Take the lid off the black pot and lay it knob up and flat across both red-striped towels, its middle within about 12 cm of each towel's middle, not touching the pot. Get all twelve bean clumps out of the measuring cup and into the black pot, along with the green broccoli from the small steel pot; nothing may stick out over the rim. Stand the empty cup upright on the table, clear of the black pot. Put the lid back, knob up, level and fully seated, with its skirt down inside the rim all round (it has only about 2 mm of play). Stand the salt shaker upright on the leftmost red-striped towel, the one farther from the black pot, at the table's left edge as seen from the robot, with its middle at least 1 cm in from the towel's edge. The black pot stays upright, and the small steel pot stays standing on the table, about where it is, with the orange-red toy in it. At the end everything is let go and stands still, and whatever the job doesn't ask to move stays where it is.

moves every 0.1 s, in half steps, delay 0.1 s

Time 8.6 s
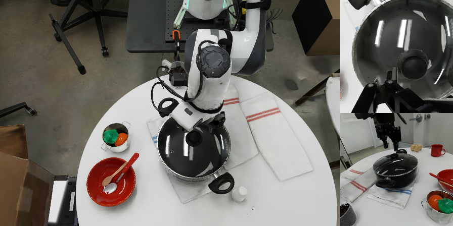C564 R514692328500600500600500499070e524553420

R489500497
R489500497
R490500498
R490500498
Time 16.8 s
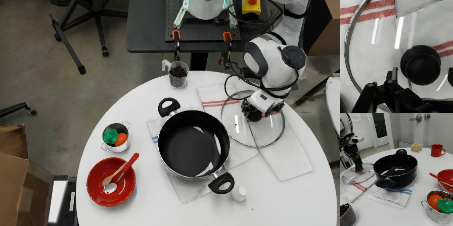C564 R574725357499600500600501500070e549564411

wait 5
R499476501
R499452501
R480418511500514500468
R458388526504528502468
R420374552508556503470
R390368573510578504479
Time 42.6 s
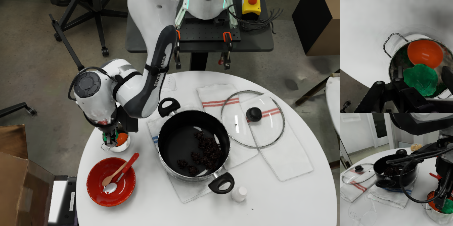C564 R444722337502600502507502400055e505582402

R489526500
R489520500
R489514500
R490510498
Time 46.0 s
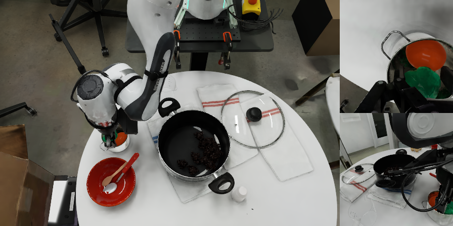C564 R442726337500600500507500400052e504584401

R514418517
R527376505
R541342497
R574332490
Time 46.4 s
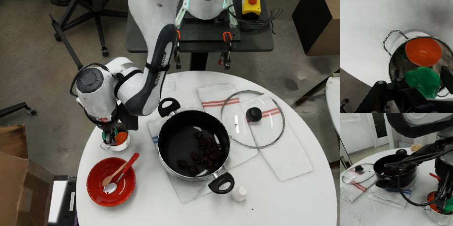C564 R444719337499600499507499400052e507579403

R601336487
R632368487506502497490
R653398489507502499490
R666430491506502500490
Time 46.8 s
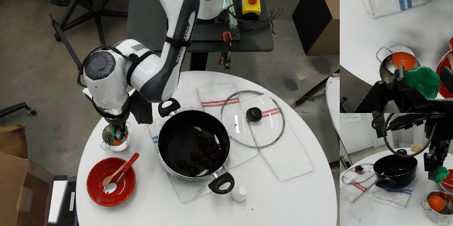C564 R461698331501600498509498400052e517565410

R671450491506502503490
R666466491506504503490
R656474489503504503490
R622502488
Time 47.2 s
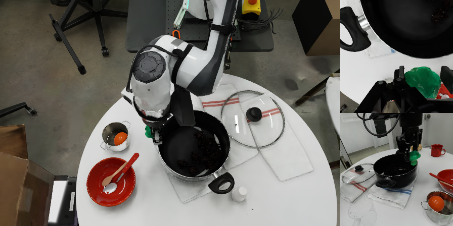C564 R486695328502600500510500401052e527559413

R594526491
R554566493
R528598492501504504490
R510624487501504504490
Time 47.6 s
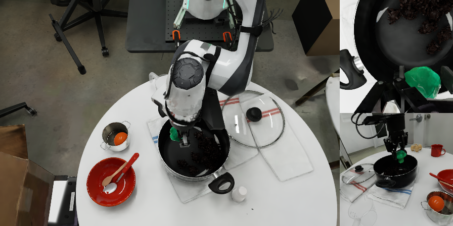C564 R503700328502600500511500401052e533560412

R505638482500504503490
R501624475
R498606469
R494570467
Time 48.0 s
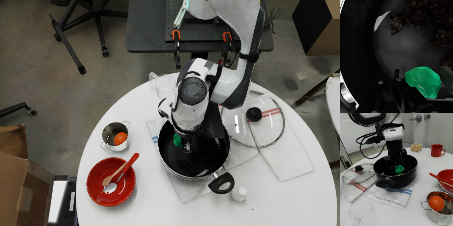C564 R505720330500600502510502400052e534570404

R494542467
R494516467
R495500469
R496494470497502500518
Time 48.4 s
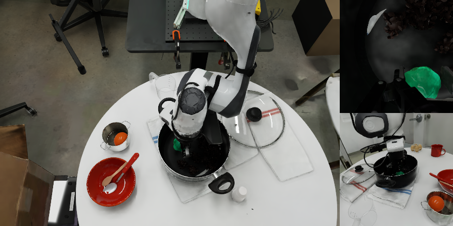C564 R505728329500600502509502400052e533577400

R496492473497502500518
R496494476497502500518
R496496482499502499513
R496500490
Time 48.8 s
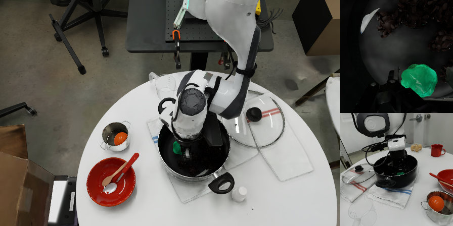C564 R505727326500600500509500400068e533578400

hold
hold
R504500504
R504498504
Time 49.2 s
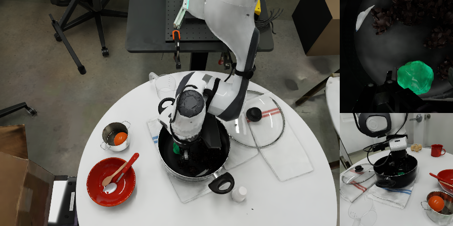C564 R504728325500600500509500400070e533578399

R503498503
R503498503
R501496501
hold
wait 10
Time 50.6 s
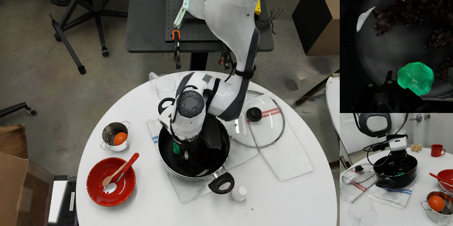C564 R504727325500600500509500400070e533578399

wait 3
R501486504
R501470504
R506428506
R505392509
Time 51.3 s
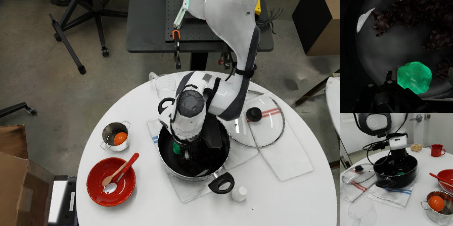C564 R505725325501600500508500400070e533575401

R511364514500496503500
R517350520501494504500
R529368530501482504500
R542390538501474504500
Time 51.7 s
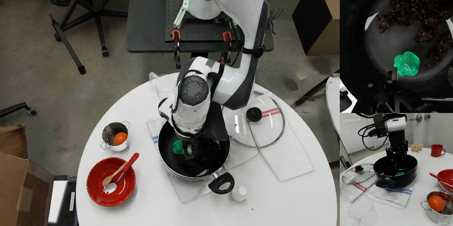C564 R507708324502600500511499401070e534566407

R556432546501456504500
R565462551501442504500
R574486554501430504500
R581498550500424503500
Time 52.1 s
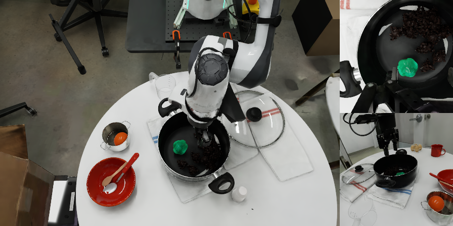C564 R517696331502600502534501406070e537556417

R583502546497422503500
R584504541494420503500
R583502540494418503500
R581500538493418501500
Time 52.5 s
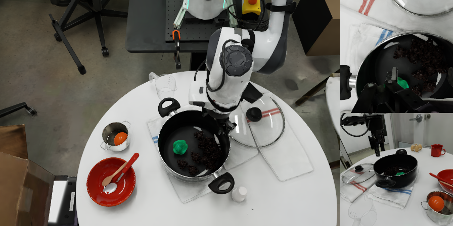C564 R531697338501600503567502426070e538552421

R581500538493418501500
R580498537493418501500
R584504539491420503500
R588510537493424501500
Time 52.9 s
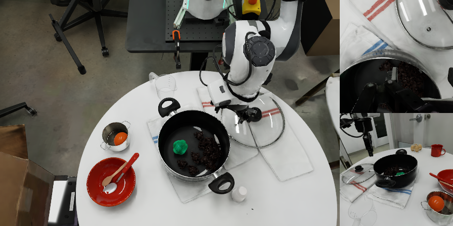C564 R543698344501600503589501454070e540550424

R600534543493432501500
R609552545493440501500
R605566543493450501500
R600576537493460501500
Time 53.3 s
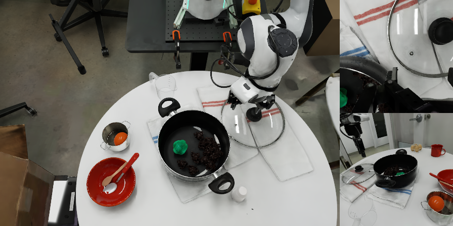C564 R558702352501600503599500484070e543550425

R576570521493472501500
R556560510496480501500
R538546499496488501500
R528536492494494500500
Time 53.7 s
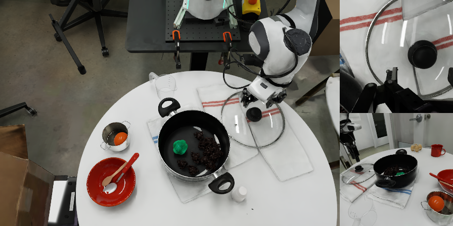C564 R571710359500600503600500498070e549554422

R524528485493496501500
R523524483493498501500
R519520482494498500500
R513518479494498500500
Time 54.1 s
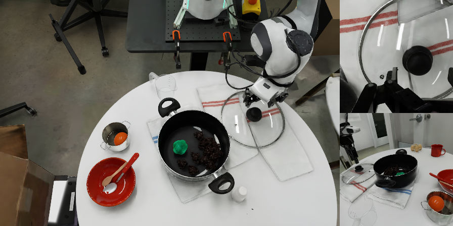C564 R573712361500600503600500500070e550555421

R509516478494500500500
R509514478494500500500
R509514478494500500500
R508514479494500500500
R507514482
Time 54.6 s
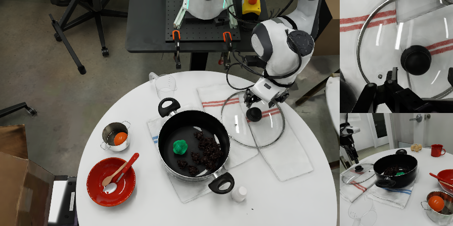C564 R573713360500600502600500500070e551555421

R505512487
R502508493
hold
hold
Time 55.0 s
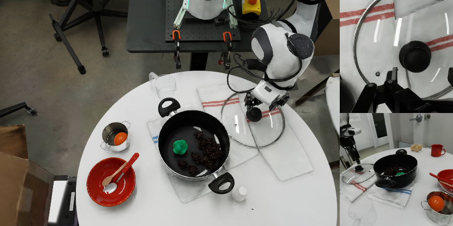C564 R574715358500600501600500500070e552557419

R499494501
R499494501
R499494501
R497494503
R497494503
R497494503
R497496503
R497496503
R497496503
R498496504
R498496504
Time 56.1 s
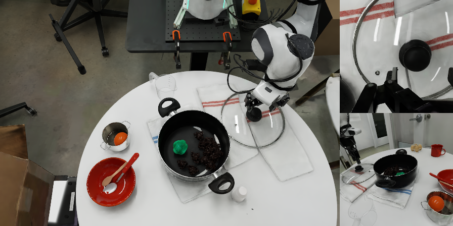C564 R574715357500600500600500500070e552557419

R498498504
R500498506
R498500504
hold
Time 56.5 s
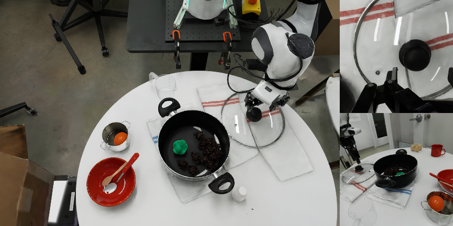C564 R574714358500600500600500500070e552557419

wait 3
R499510501
R500522503
R498542504
R497562503
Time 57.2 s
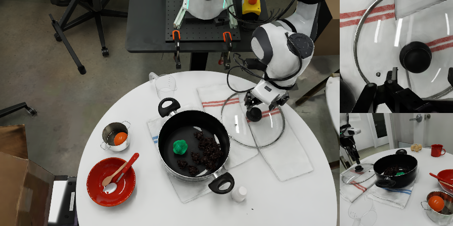C564 R574715359500600501600500500070e552558419

R500570500
R502570496
R503556489
R506542483
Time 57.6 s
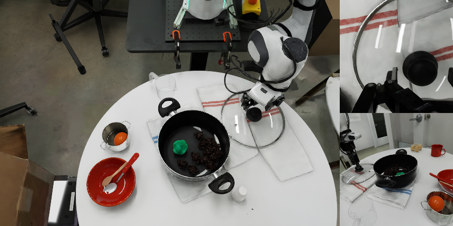C564 R572721361499600502600501500070e553560416

R507530482
R507522482
R507520482
R507520482
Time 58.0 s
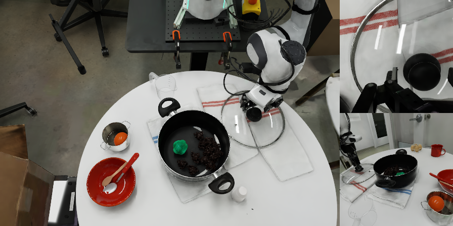C564 R572723361499600502600501500070e554563414

R507520485496500498460
R506518486497500500460
R504516493499500499460
R503508494500500500460
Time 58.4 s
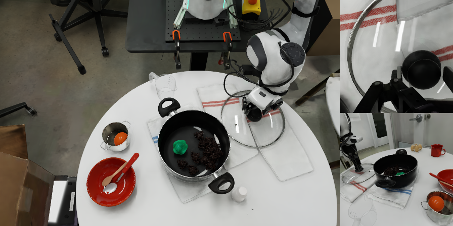C564 R573725359499600500600501500054e554564413

R503502497500500500460
R500502500500500500460
R500500500500500500460
R500500500500500500460
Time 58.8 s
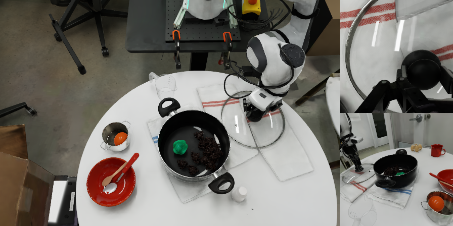C564 R573726359500600500600500500046e554564413

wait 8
R500484500
R500466500
R500420500
R500374500
R497328503
R494296508
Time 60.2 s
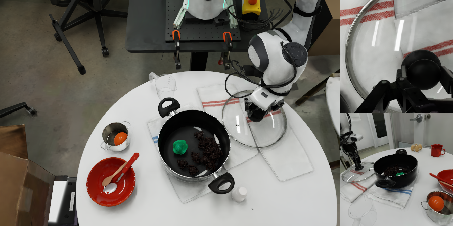C564 R574719356500600500600500500046e553560417

R471298511
R454312513503500500490
R418352501
R390388486506498500490
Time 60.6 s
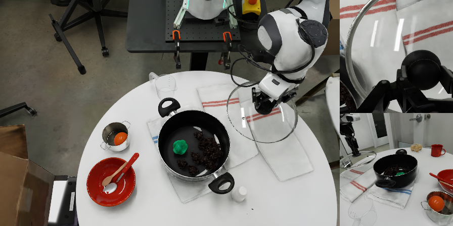C564 R572697353500600500600500499046e547549428

R359426466508496500490
R341452450510496499490
R337466434510496499490
R342474425510496496490
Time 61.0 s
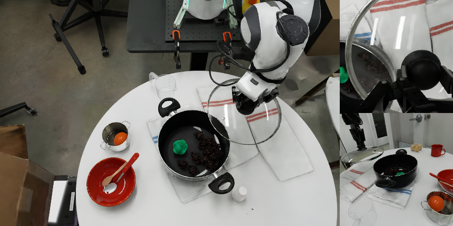C564 R548688346498600504600502499046e539546431

R349480421510496496490
R355484418510496496490
R377490424509498497490
R395494431507498496490
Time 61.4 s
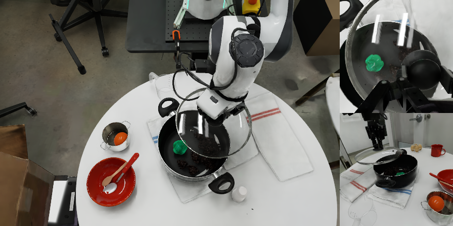C564 R526688336498600507600502499046e533549425

R432502449507496496490
R460506464506496494490
R485506478504496496490
R500502489503496494490
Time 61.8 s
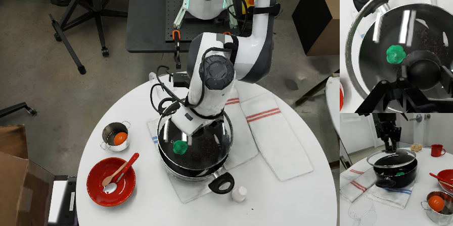C564 R512692329498599510600502499046e530555417

R506490494
R507480496
R507474499
R507472499
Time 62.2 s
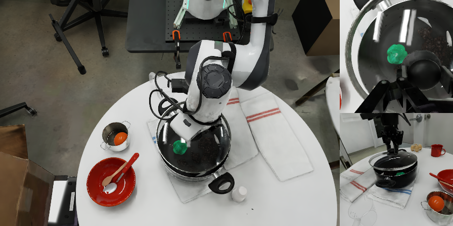C564 R512694328498599511600502500046e530557415

R507472502
R507472502
R506474503
R504476504
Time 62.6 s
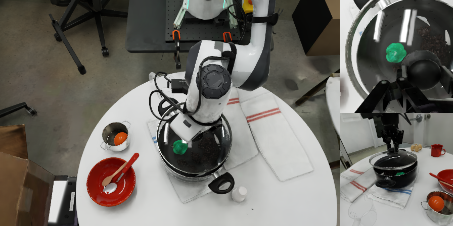C564 R513693327499599511600501500046e530557415

R501480507
R501488507
R501496507
R501502507
